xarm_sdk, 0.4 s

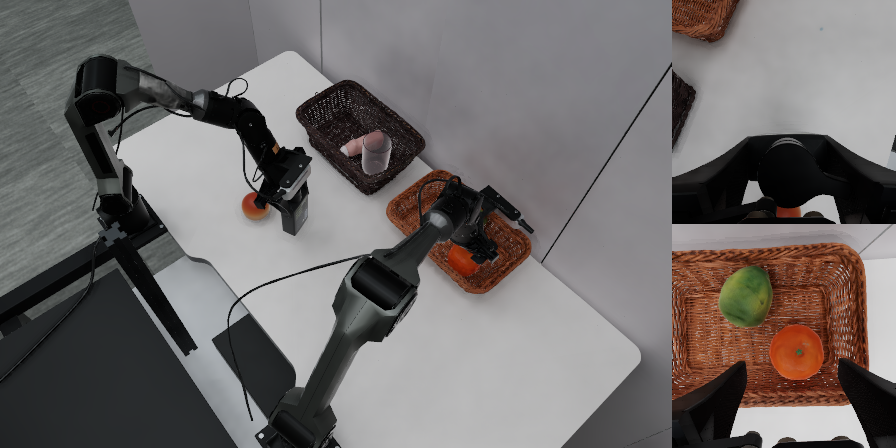R 496 -228 121, 32 -1 -95, -1 -100 1, 88. L 281 69 140, 13 -41 -90, -93 -36 3, 62. Camera -82 -496 1119, 34 40 -85, 76 -65 0
right.set_servo_cartesian([495.7, -227.5, 120.6, 179.3, -18.6, -0.5])
right.set_gripper_position(745)
left.set_servo_cartesian([280.6, 69.5, 139.7, 178.0, -25.6, -67.8])
left.set_gripper_position(527)

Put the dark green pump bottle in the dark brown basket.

right.set_servo_cartesian([495.6, -227.6, 120.7, 179.3, -18.5, -0.5])
right.set_gripper_position(750)
left.set_servo_cartesian([284.5, 68.3, 151.3, 179.2, -26.7, -68.3])
left.set_gripper_position(175)
